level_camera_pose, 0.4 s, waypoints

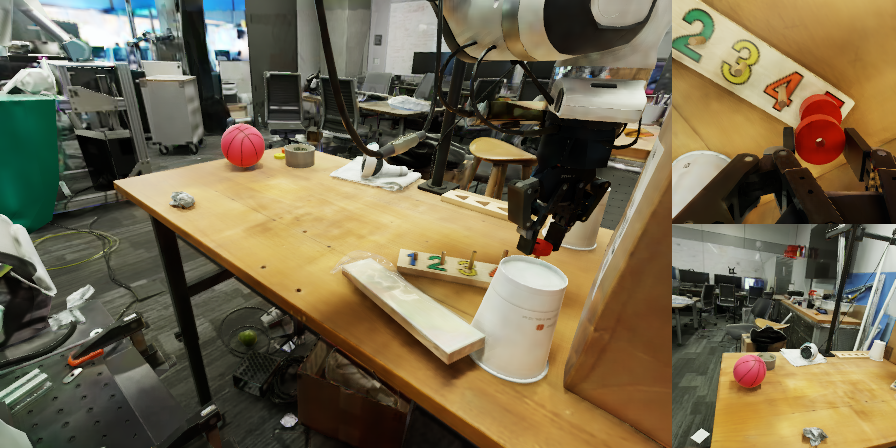R 285 215 391, -1 100 0, 96 1 28, 36. Camera 291, 2 45 89, 100 -4 0
R571554348499600500596501528036

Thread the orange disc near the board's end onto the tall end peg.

R573554348500600500596500528015
